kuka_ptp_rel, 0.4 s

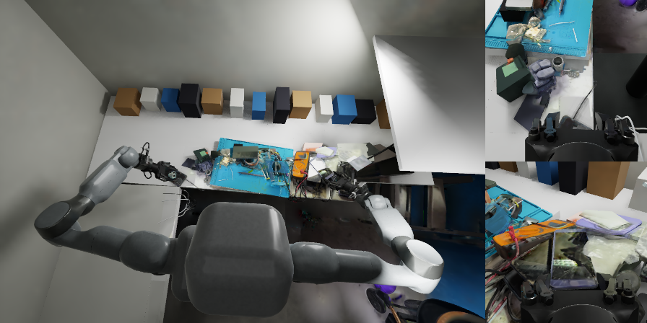R joints 16 -3 -96 79 70 18 -34, 419 -503 86, 63 44 -64, 57 -82 0, 72. L joints -15 -11 72 -89 -28 -7 61, 369 349 120, 0 -55 -84, -100 0 1, 58. Camera 61 -42 1257, 33 2 -94, 5 -100 0

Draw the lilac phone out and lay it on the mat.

R: PTP_REL {A1 0.91, A2 -7.05, A3 2.75, A4 5.55, A5 -4.23, A6 -2.97, A7 -1.43}
R: GRIP(30.9)
L: GRIP(58.4)
